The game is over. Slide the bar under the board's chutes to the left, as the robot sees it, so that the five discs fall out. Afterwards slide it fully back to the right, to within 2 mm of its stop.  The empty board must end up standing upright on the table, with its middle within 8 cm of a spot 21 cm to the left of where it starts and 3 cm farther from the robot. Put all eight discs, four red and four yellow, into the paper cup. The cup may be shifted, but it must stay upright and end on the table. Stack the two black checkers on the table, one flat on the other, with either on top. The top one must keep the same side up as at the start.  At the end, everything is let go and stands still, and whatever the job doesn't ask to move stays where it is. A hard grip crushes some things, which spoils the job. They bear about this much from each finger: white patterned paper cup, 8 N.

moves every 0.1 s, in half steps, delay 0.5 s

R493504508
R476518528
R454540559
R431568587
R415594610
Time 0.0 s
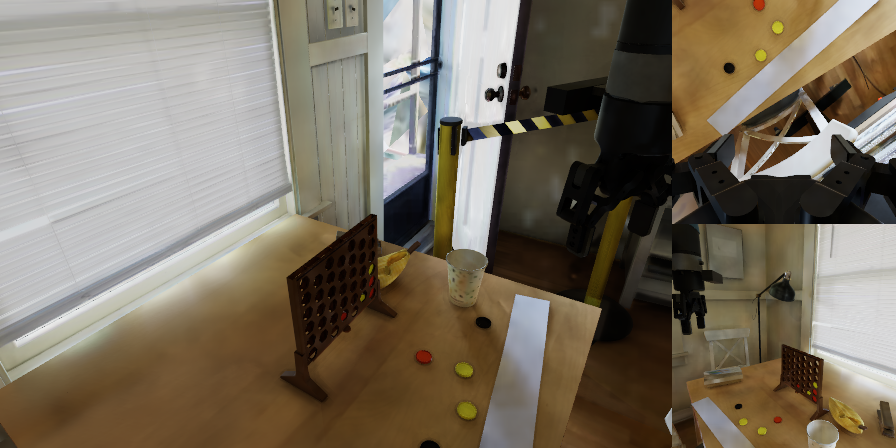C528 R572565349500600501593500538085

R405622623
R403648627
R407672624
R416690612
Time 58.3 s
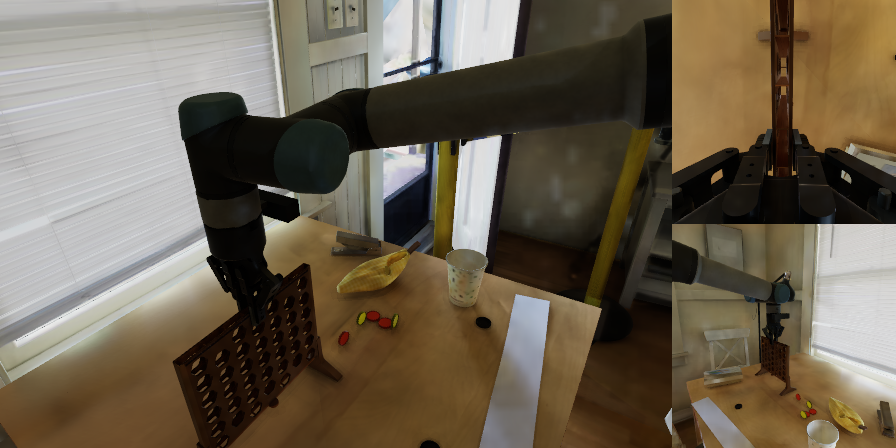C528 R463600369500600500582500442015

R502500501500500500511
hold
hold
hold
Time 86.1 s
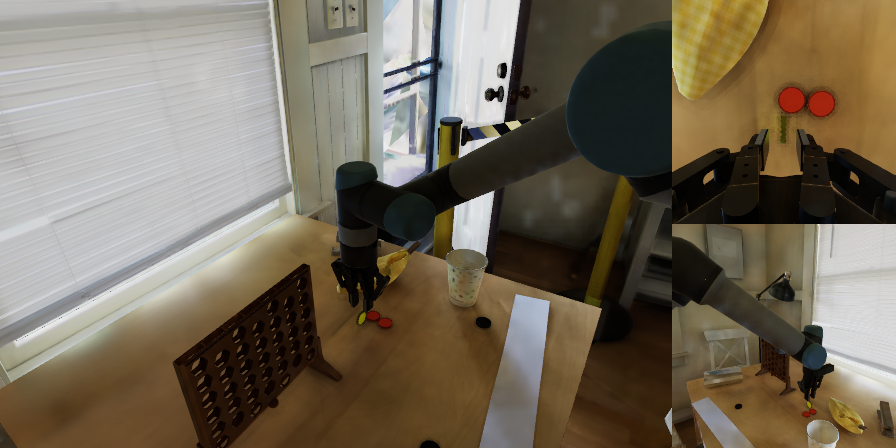C528 R505645426500600500580500440026

R500510500
R502512501
R499510502
R499506502
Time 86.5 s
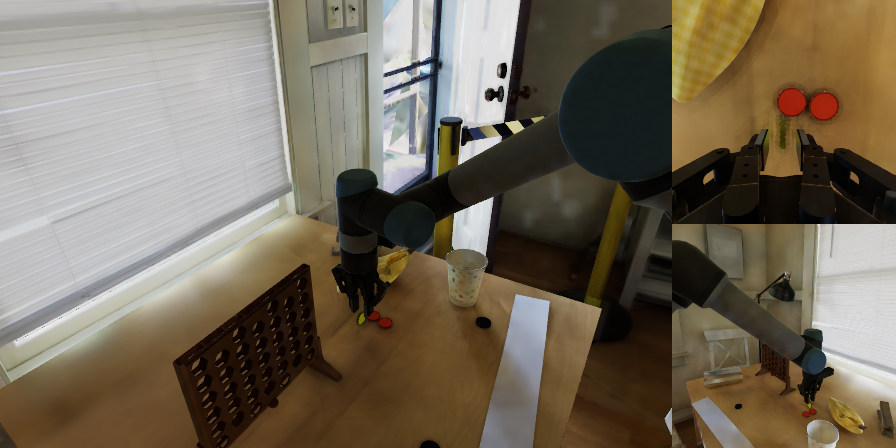C528 R505648426500600500580500440026

R499506502
R499506502
R499508502
R500504500
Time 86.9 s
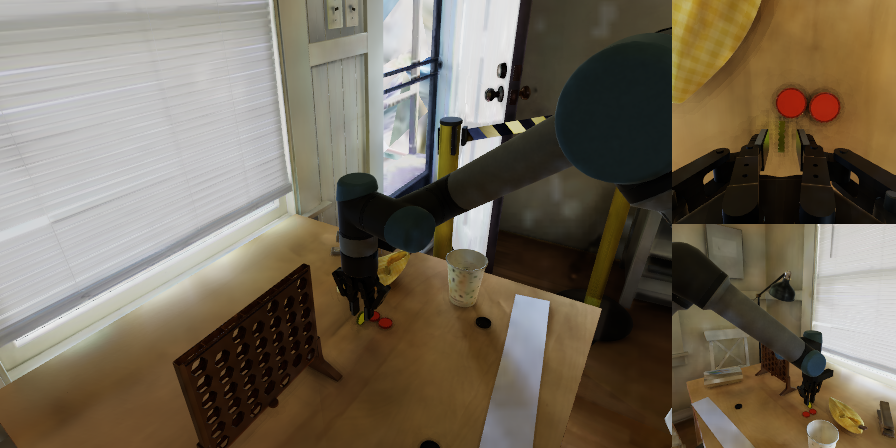C528 R505650426500600500580500440026

R500502500
hold
hold
hold
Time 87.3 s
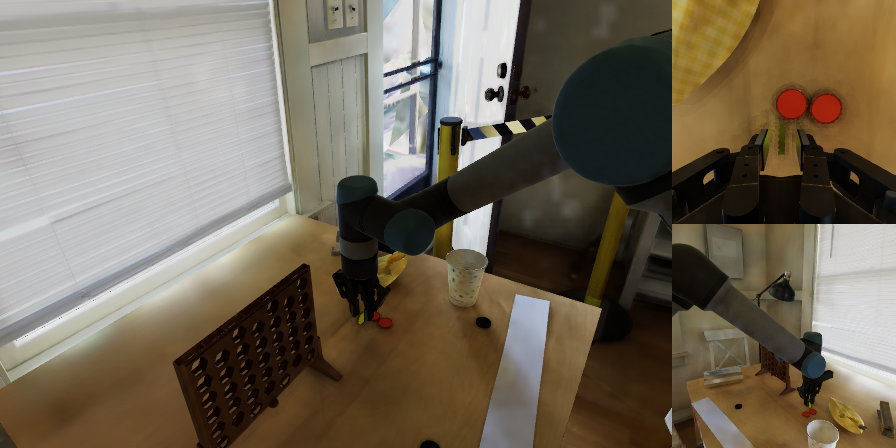C528 R505652426500600500580500440026

R499498502500500500474
R499498502500500500474
R499498502500500500476
R500498500502500501490
R502488501502500501494
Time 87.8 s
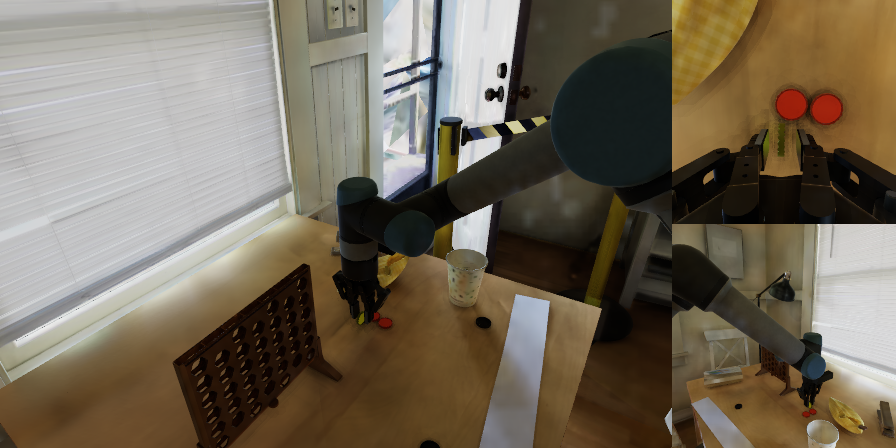C528 R505652426500600500580500440026

R502478501500500500494
R499480502500500500494
R499488502
R499494502
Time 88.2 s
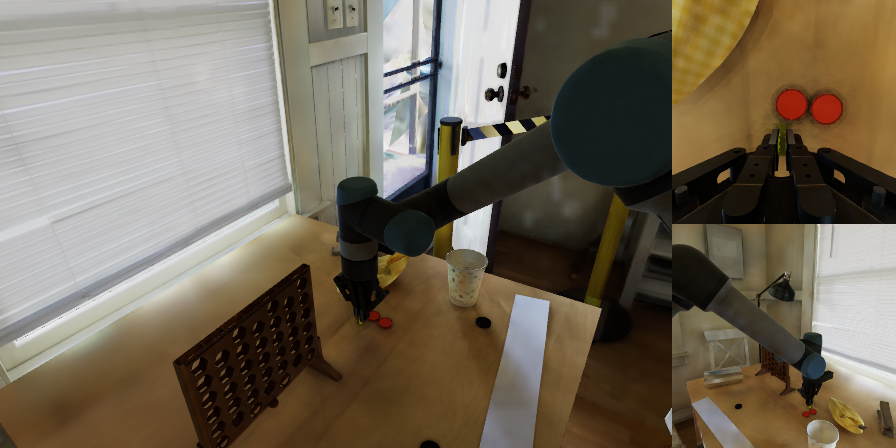C528 R505652426500600500580500440006

R500494500
R499494502
R499494502
R499496502
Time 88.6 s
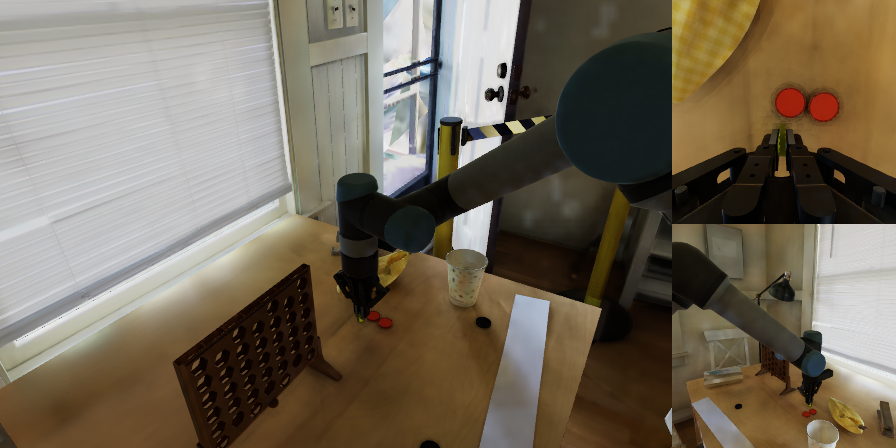C528 R505650426500600500580500440006

hold
hold
hold
R533474521
R618416564
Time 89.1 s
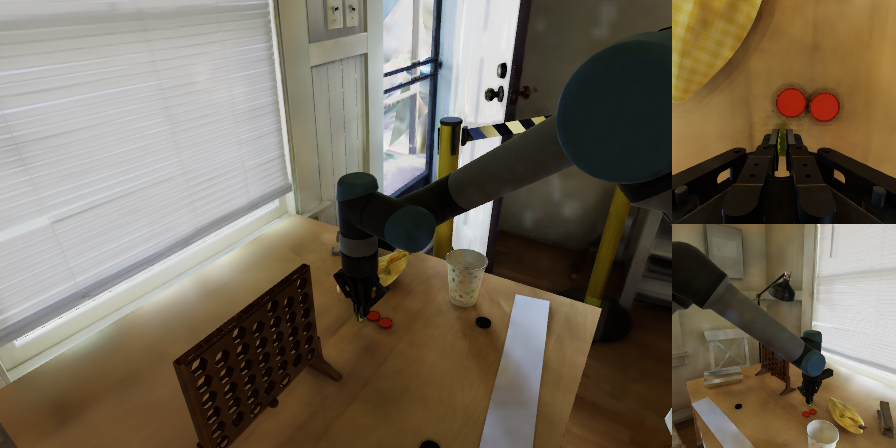C528 R505650426500600500580500440006

R728350603500498500494
R683384577
R707382557
R704392533
R680404527
R605450506
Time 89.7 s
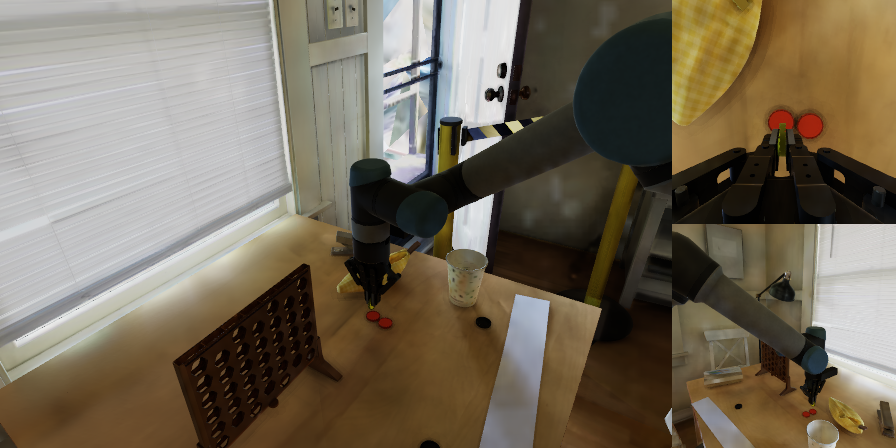C528 R517641432500600500580500441006

R536488499
R530492499
hold
R500504500
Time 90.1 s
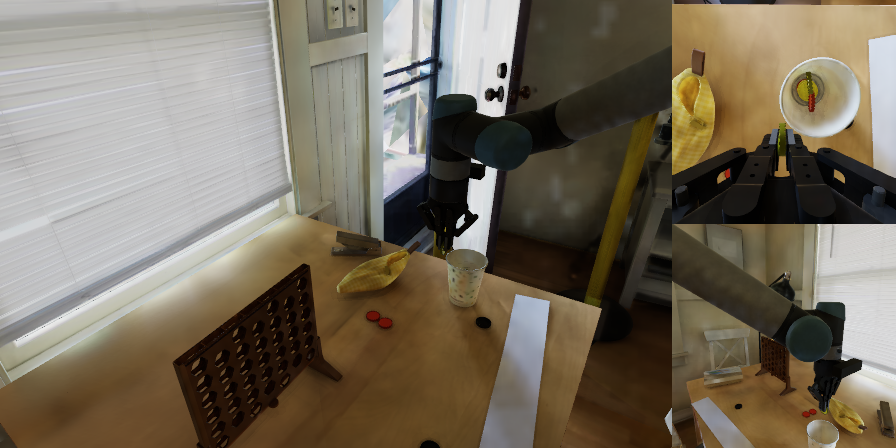C528 R555618443500600500581500441006

R500504500
hold
hold
hold
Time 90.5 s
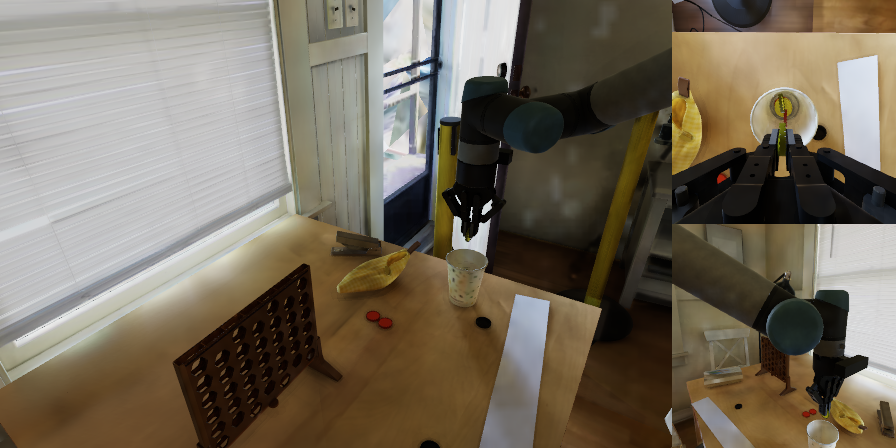C528 R564614444500600500581500441006

R503514499
R503524497
R506534495
R506534494
R506524495
R506524495
R505526497
R508534496
R508534496
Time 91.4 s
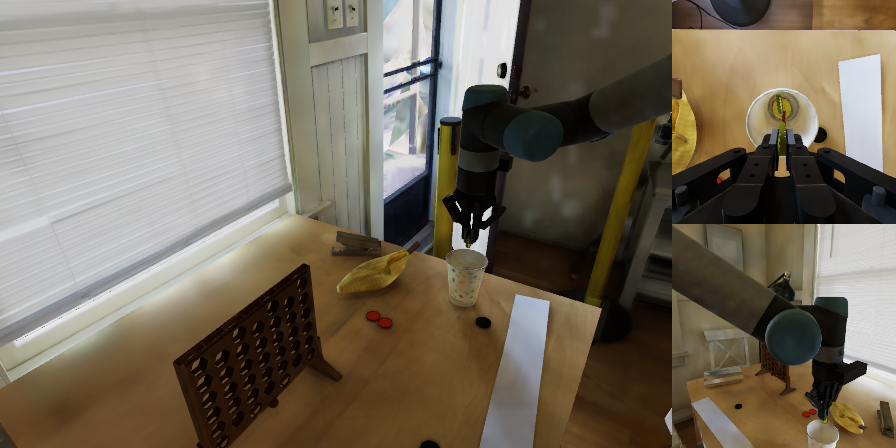C528 R564618443500600500581500441006

R506524495
R503524497
R501526498
R501534498
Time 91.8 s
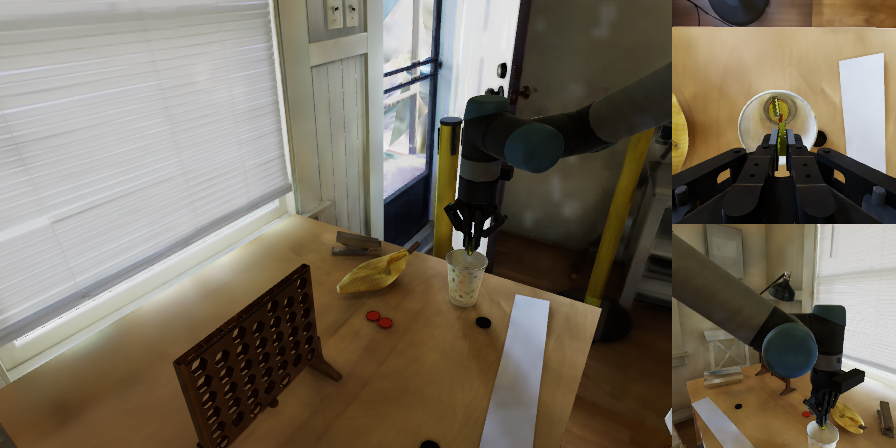C528 R565622443500600500581500441006

R501528498
R501524498
R501516498500498500514
R501510498500498500507
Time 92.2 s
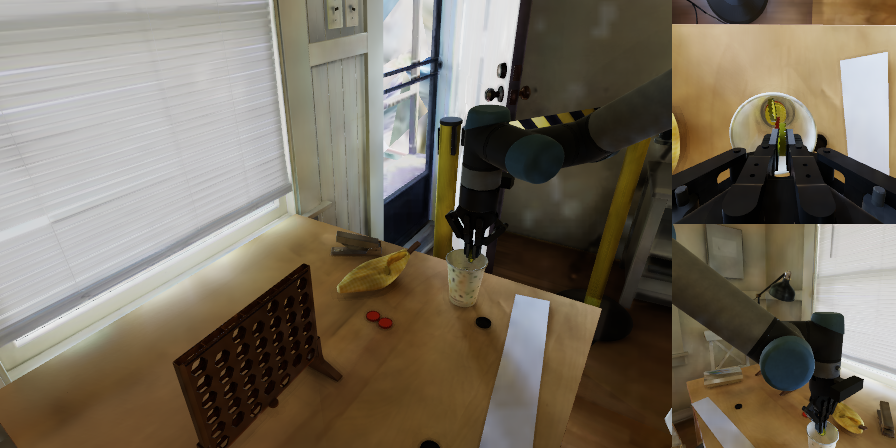C528 R566627442500600500581500441006

R501504498500498500507
R500502500
R500490500
R500476500
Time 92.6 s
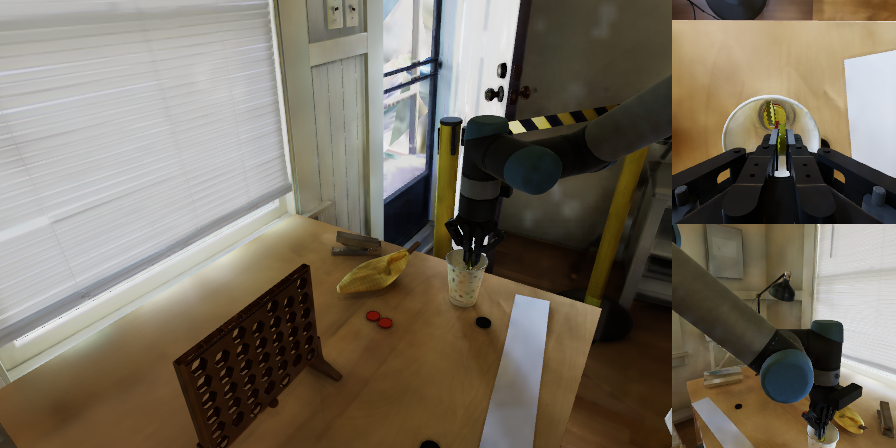C528 R566631442500600500581500441006

R500464500
R499462502
R499460504
R499464504
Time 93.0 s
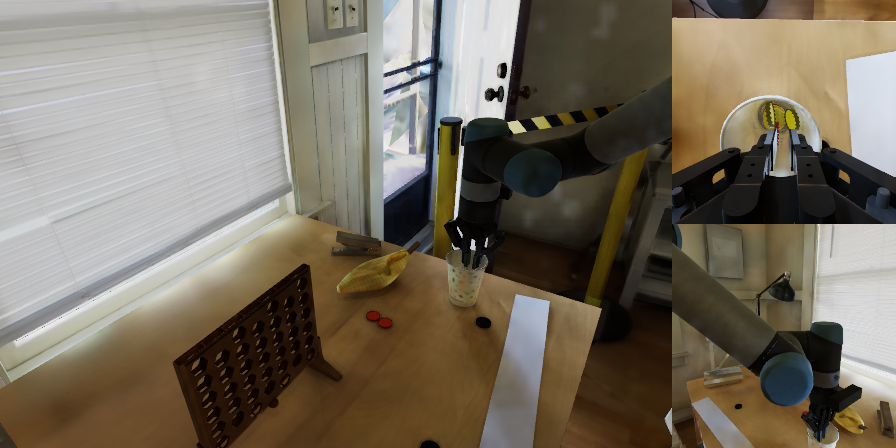C528 R566632442500600500581500442013

R499462504
R499462504
R499456504
R499456504
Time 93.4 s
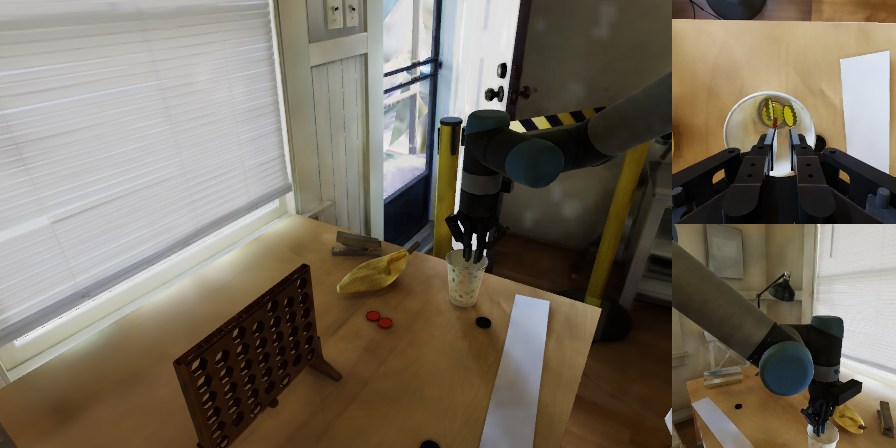C528 R566627441500600500581500442013

R499456504
R498462506
R493466510500500500535
R485468514500500500535
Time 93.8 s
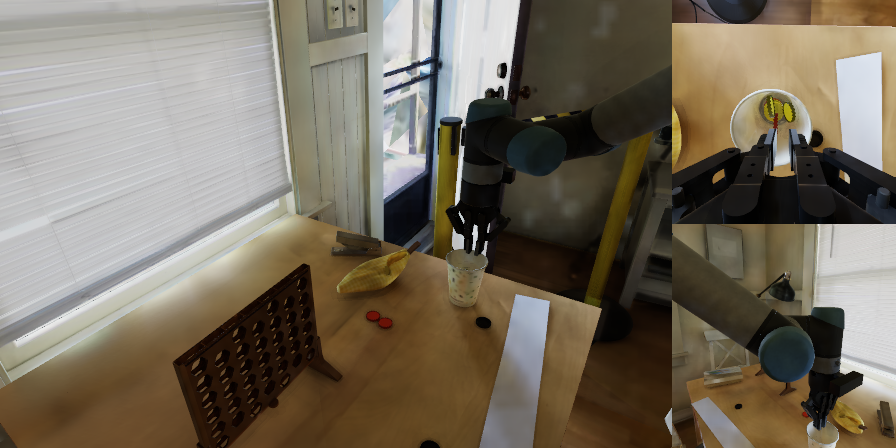C528 R566622441500600499581500442013

R483470515502500501534
R489480509502500501521
R494490505502500501510
R497494501
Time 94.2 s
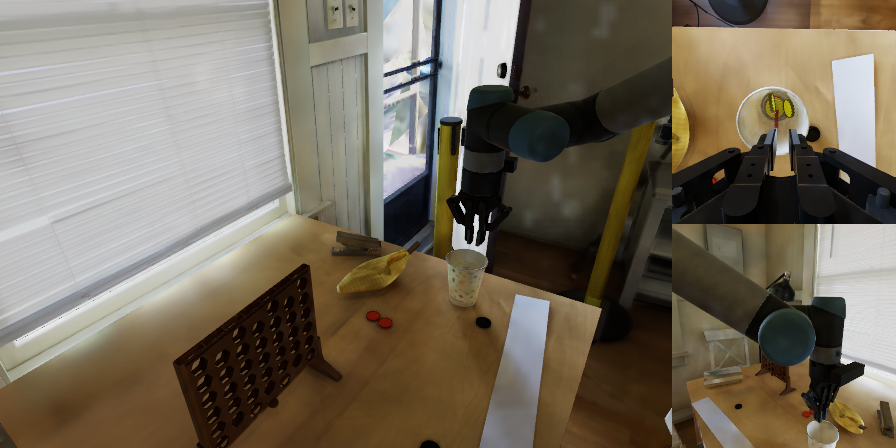C528 R566616442500600499581500442013

R497494501
R497496501
R497494501
R497496501
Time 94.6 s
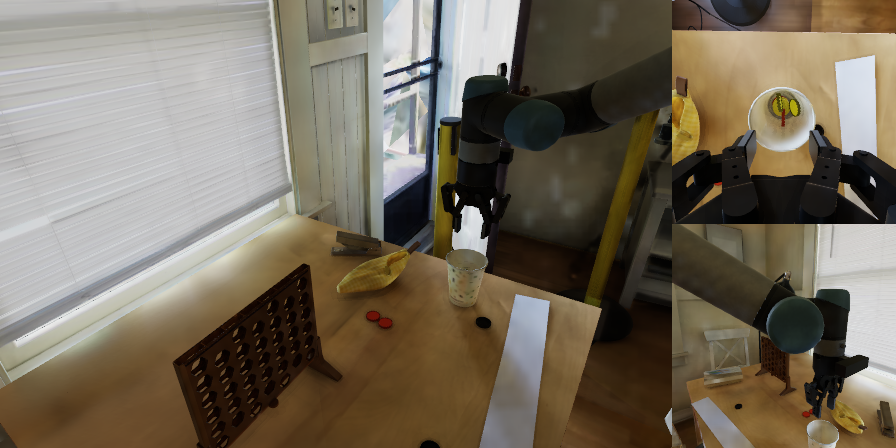C528 R564613443500600499581500442048

R498496499
hold
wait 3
R485508502500494500500
R447534502500474500500
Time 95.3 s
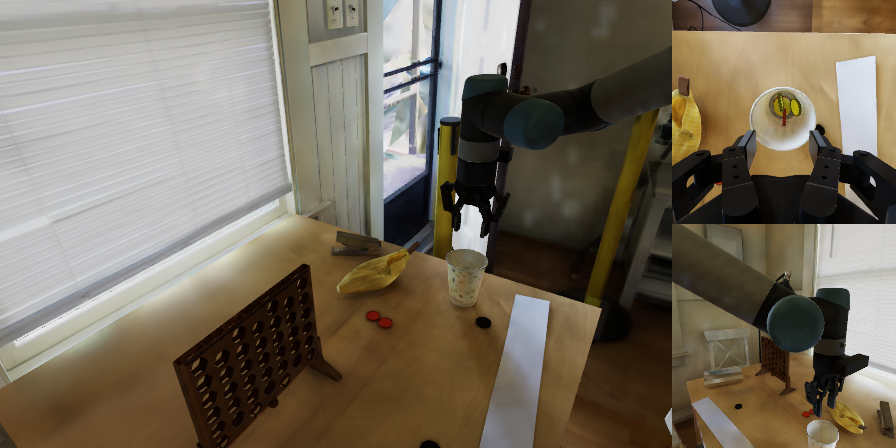C528 R564612444500600500581500442048

R394570498500450500500
R345606487500428500500
R316632471500416500500
R309646453498410499500
R324644440498416499500
R356624438499430497500
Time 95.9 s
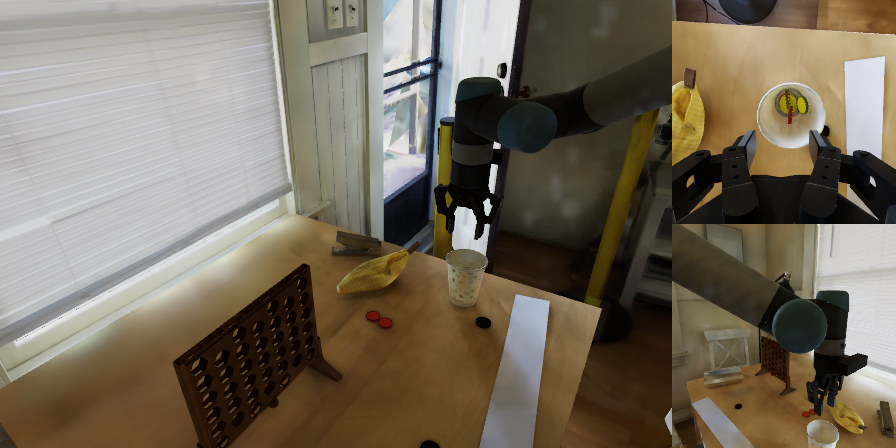C528 R558615444500600500586500449048

R408586454500454500500
R459544477500480500500
R492516493
R501506498
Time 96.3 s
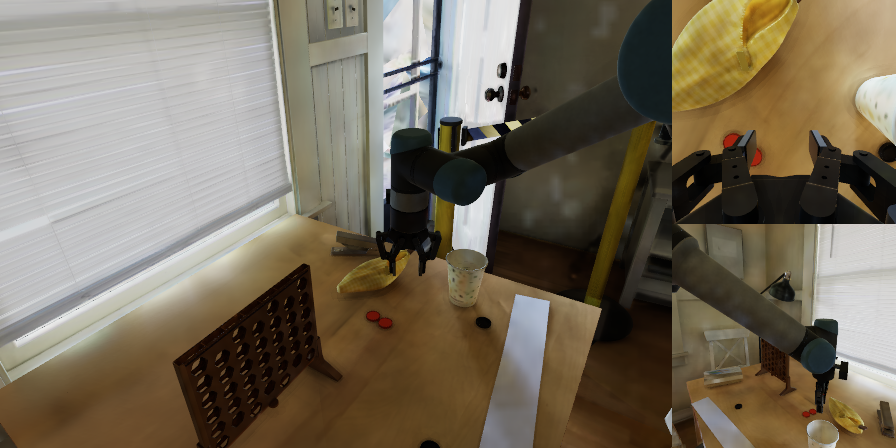C528 R527637438500600500600500498048

R501506498
R501506498
R501504498
hold
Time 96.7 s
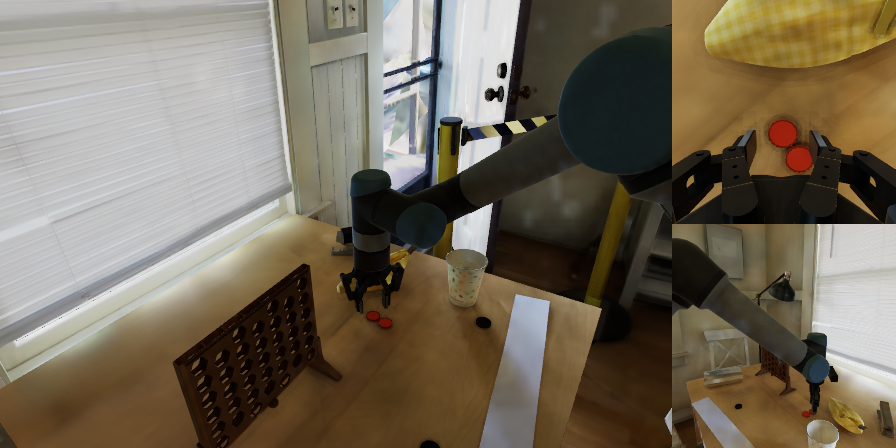C528 R511650431500600500597500524048

hold
hold
R500508500
R500512500
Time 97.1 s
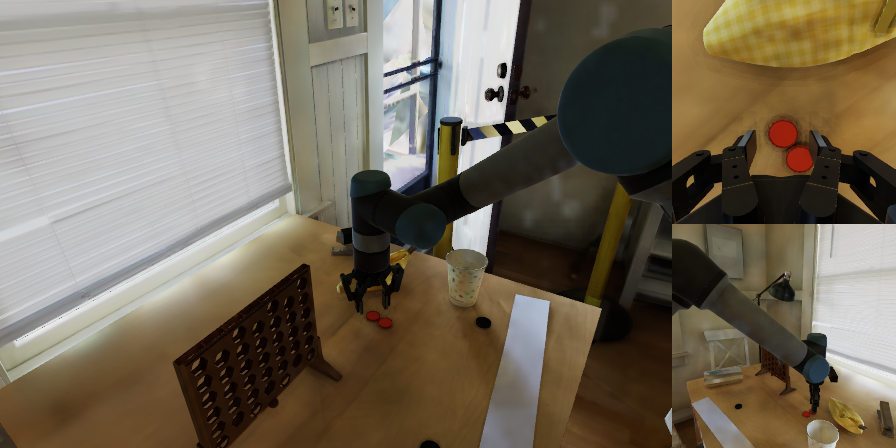C528 R511651431500600500597500524048

R500514500
R500512500
R502510501
R503510499
R503510499
R503510499
R502508501
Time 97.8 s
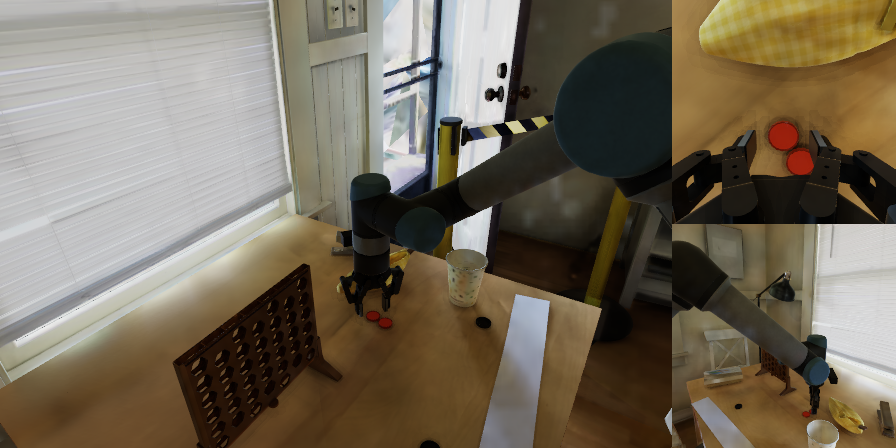C528 R511653431500600500597500524048

R502504501
hold
hold
hold
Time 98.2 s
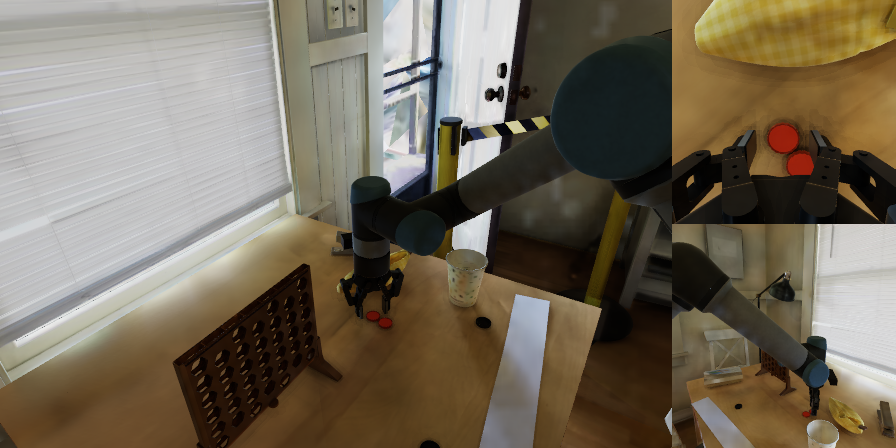C528 R511654431500600500597500524048

R500500500500500500460
R500500500500500500460
R500500500500500500460
R500498500500500500469
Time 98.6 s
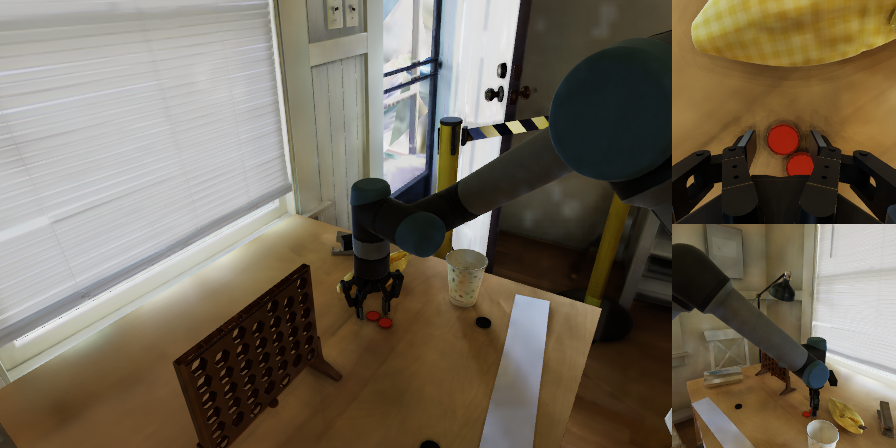C528 R511655431500600500597500524048

R500488500500500500472
R500480500500500500472
R500480500500500500472
R499486502
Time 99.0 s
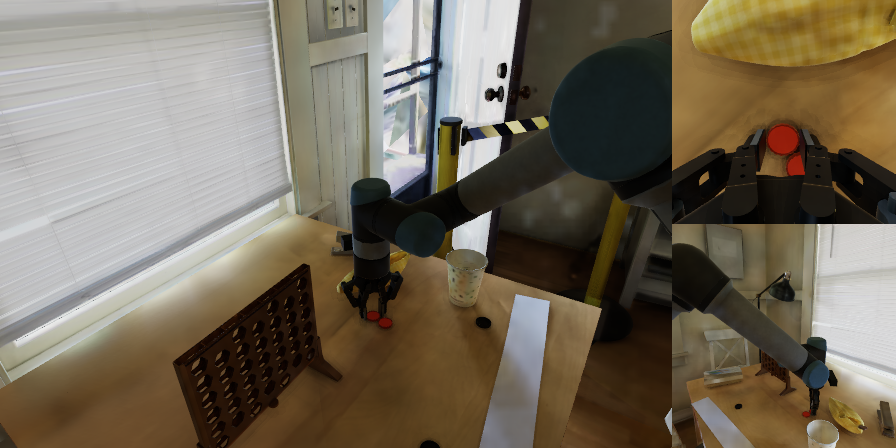C528 R511655431500600500597500524030

R499492502
R497492503
R497490503
R499492504
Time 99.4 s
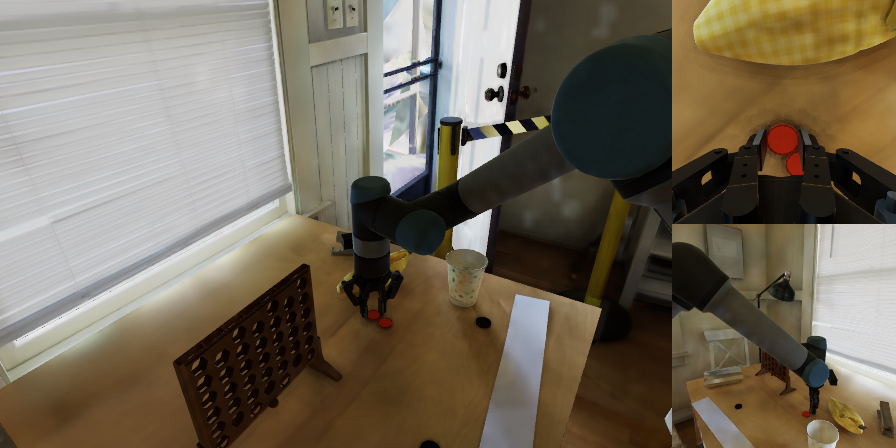C528 R511654431500600500597500524028

R499496502
hold
hold
hold
R522480511
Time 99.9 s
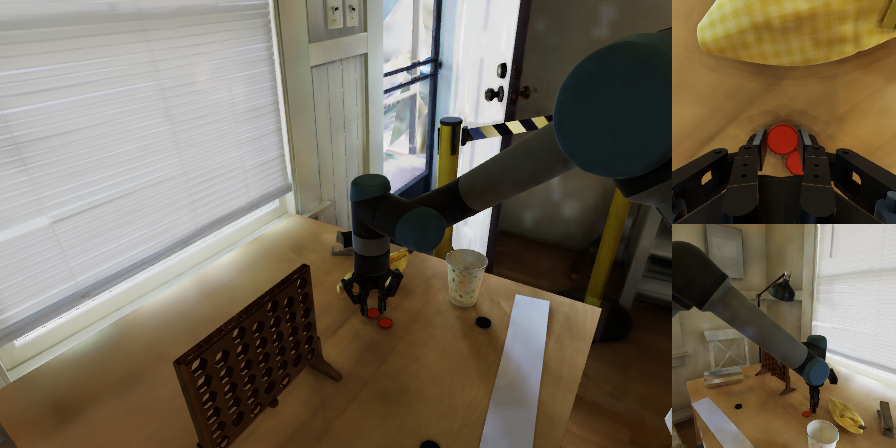C528 R511653431500600500597500524028

R580428540
R659368567
R722326574
R658382544
R656392524
R644406508
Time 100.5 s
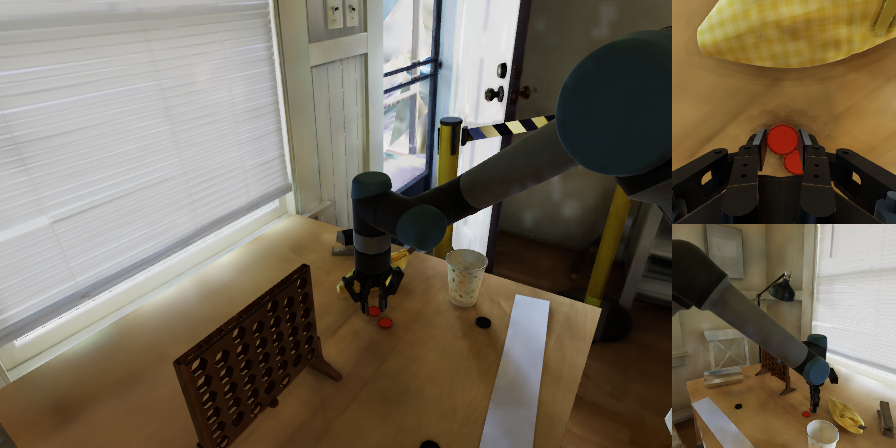C528 R513650432500600500597500524028

R651402506
R570458499
R520492498
R503504497
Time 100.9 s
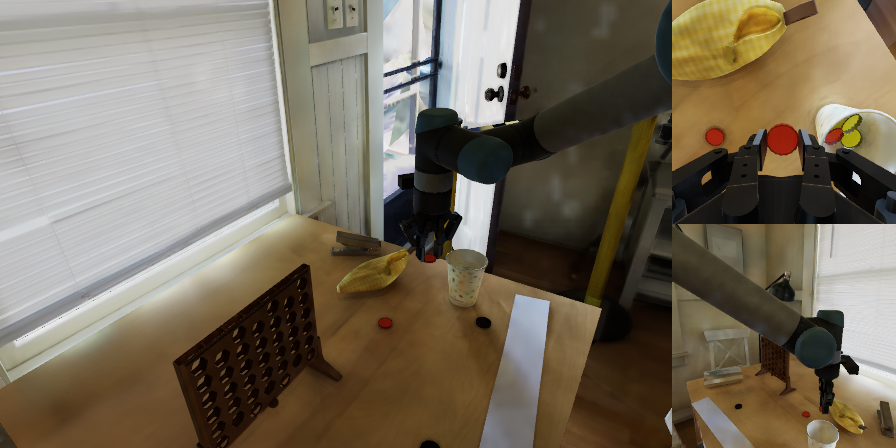C528 R544626443500600500597500524028

R501504496
R501504498
R501504498
hold
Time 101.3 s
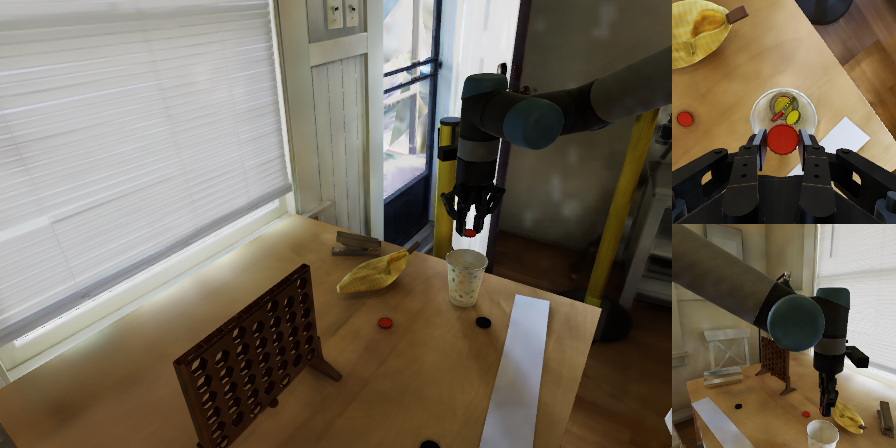C528 R564612444500600500597500524028

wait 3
R500514500
R500526500
R500534500
R500534500
R500536500
R500534500
R501534498
R501532498
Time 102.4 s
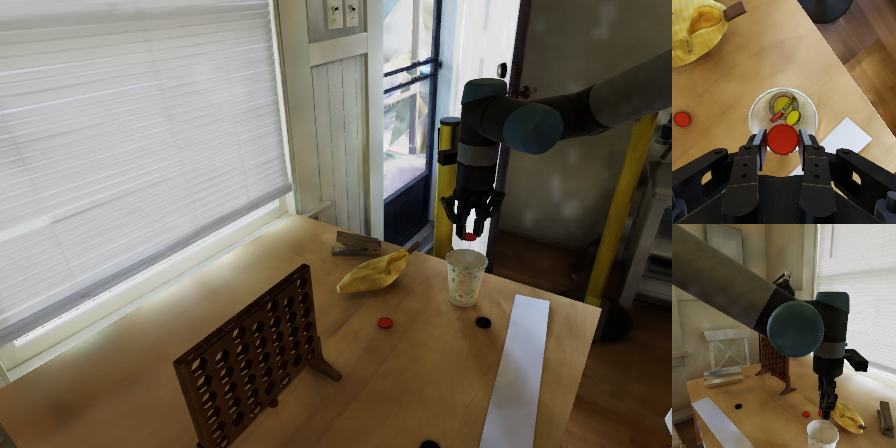C528 R564615444500600500597500524028

R501536498
R500536500
R500536500
R500532500
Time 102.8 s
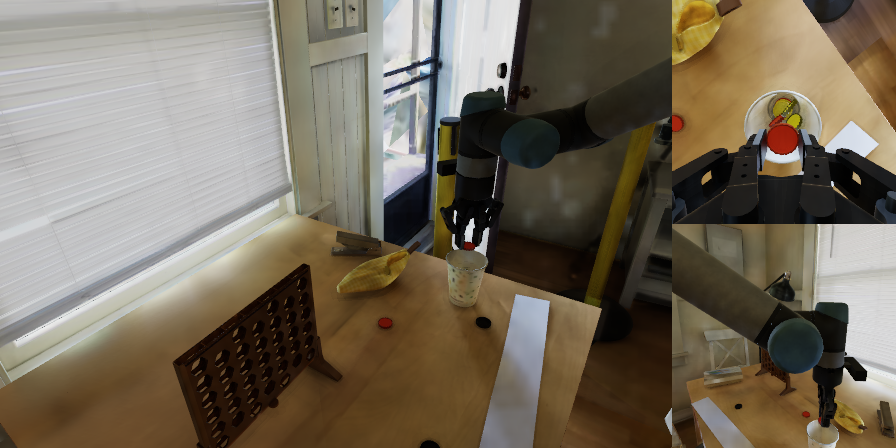C528 R564621444500600500597500524028

R500528500
R501524498
R501516498500500500514
R501510498500500500507
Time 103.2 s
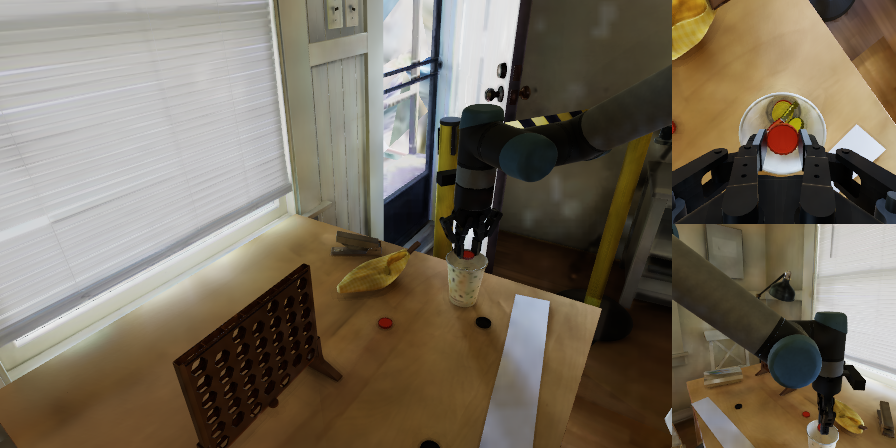C528 R564627444500600500597500524028

R500504500500500500507
hold
R500490500
R500478500
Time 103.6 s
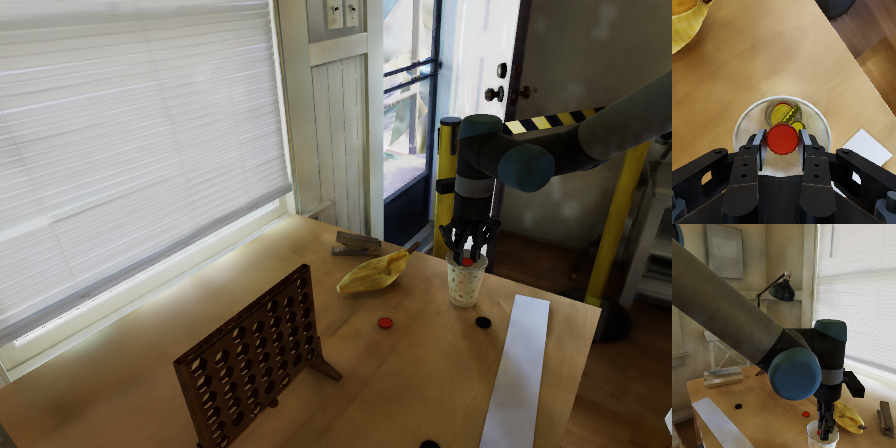C528 R564631444500600500597500524028

R500466500
R499462502
R499460502
R499460504
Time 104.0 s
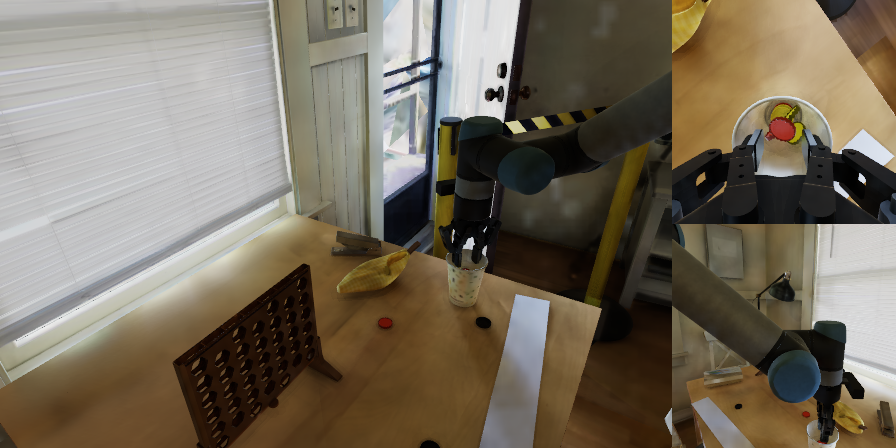C528 R564631444500600500597500524035

R499464504
R498464506
R499462504
R499458504
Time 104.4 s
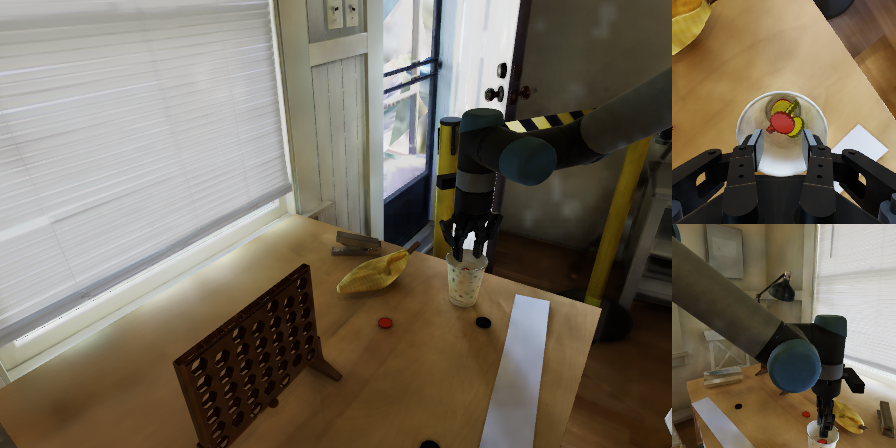C528 R564627443500600499597500524035

R499458504
R499458504
R499458504
R499462504
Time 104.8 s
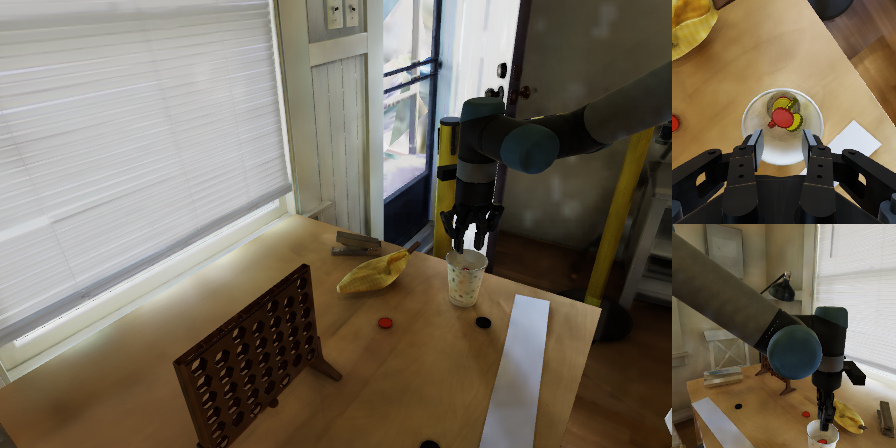C528 R564622443500600499597500524035

R499464504502500501512
R499462504502500501512
R499470504502500501512
R499482504
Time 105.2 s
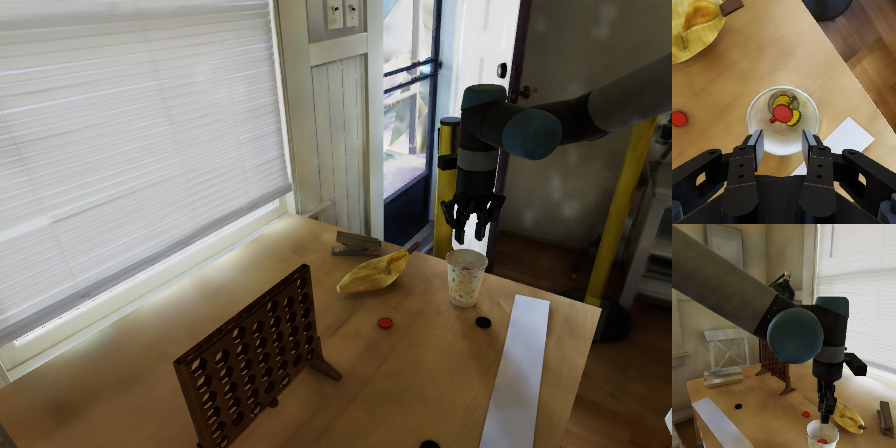C528 R564616443500600499597500524035

R499492504
R499492504
R499492504
R499492502
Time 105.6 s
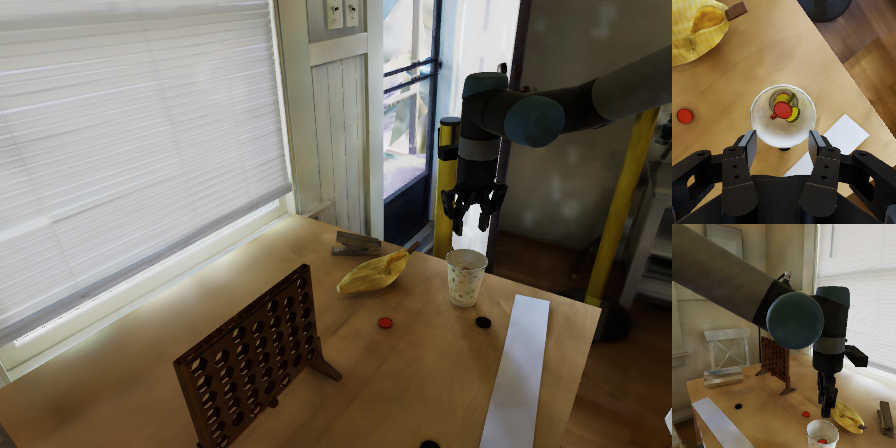C528 R564611443500600499597500524047

R499494502
R499496502
hold
hold
hold
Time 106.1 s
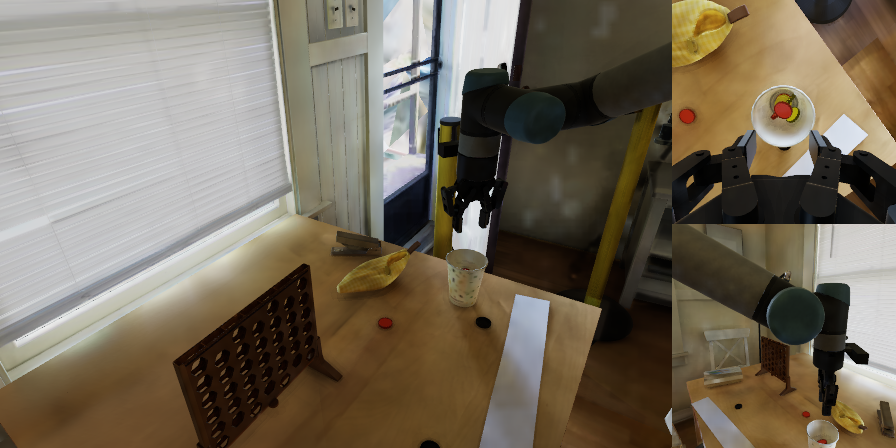C528 R564610443500600500597500524048

hold
R470522497
R399582483
R311658453
R352628458
R339648432
R346650416
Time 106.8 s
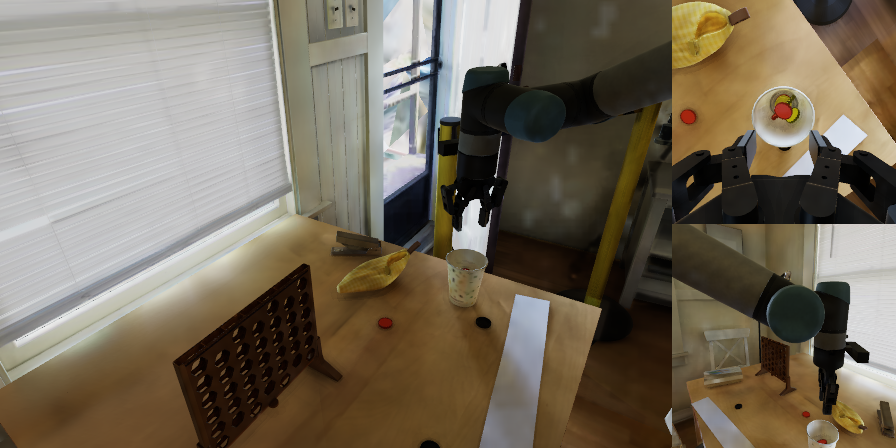C528 R563609444500600500597500524048

R363636421
R425582445
R475530480
R480524483
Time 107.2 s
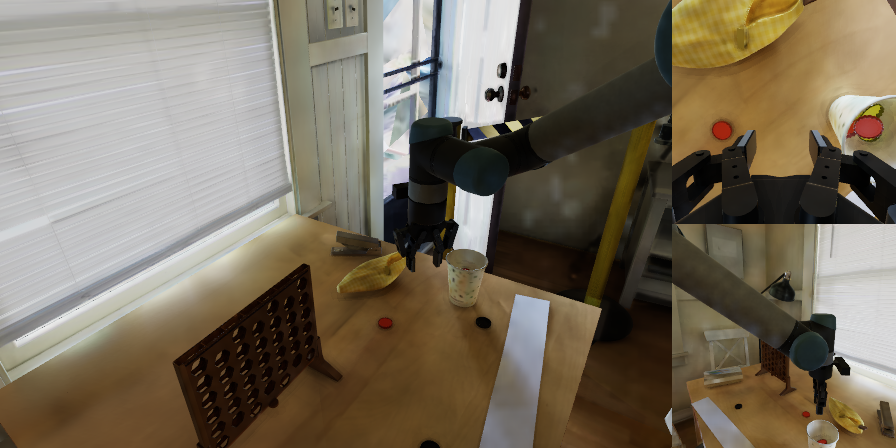C528 R538630437500600500597500524048

R499504497
hold
hold
hold
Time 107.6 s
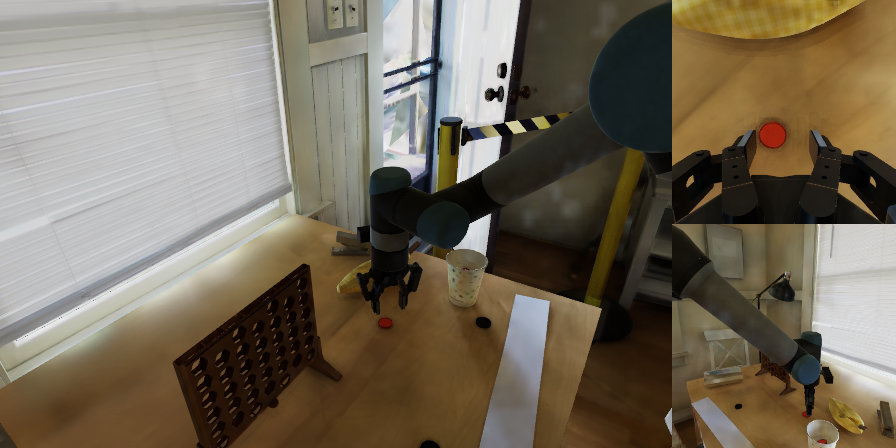C528 R519649426500600500597500524048

R501508498
R501512498
R501514498
R501514496
R501514496
R501514496
R501514496
R501512496
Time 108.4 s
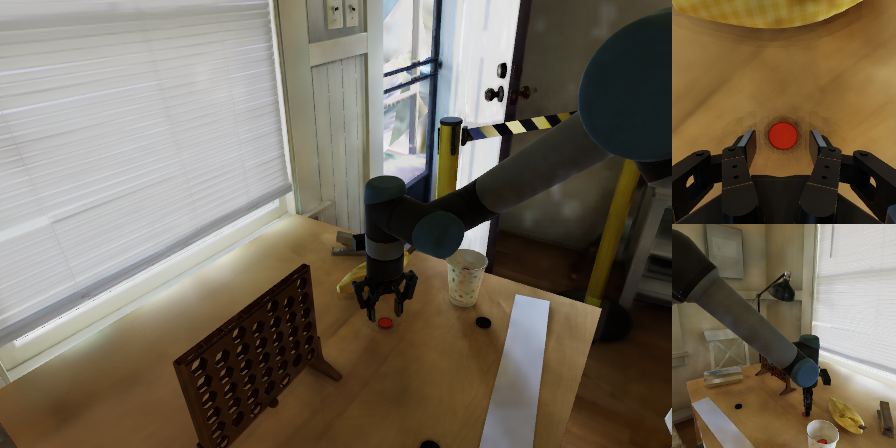C528 R517652425499600500597500524048

R501510496
R501506496
R501504496
R501504496
